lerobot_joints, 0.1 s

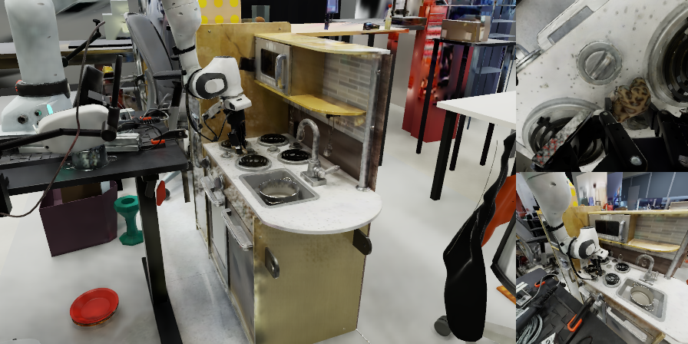R joints 11 57 -5 -109 -1 175 43, 602 64 90, 14 -3 -99, 54 84 5, 39. Camera 185 -1300 626, 31 86 -40, 94 -34 0
{"j1.pos": 11.4, "j2.pos": 57.2, "j3.pos": -4.9, "j4.pos": -109.1, "j5.pos": -0.8, "j6.pos": 174.6, "j7.pos": 43.0, "grip.pos": 46}

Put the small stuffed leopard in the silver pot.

{"j1.pos": 10.6, "j2.pos": 56.9, "j3.pos": -4.1, "j4.pos": -109.3, "j5.pos": -0.7, "j6.pos": 174.4, "j7.pos": 42.6, "grip.pos": 0}
